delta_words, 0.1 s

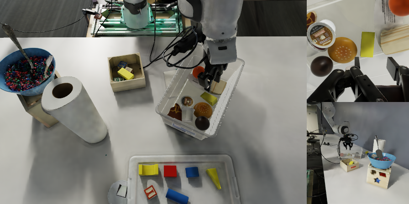R 197 574 381, 14 98 -14, 71 0 71, 49. Camera 670, -1 88 48, 100 1 0

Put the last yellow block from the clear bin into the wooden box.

R right 8 down 1 near 7 tipnear 1 tipright 1 open 1
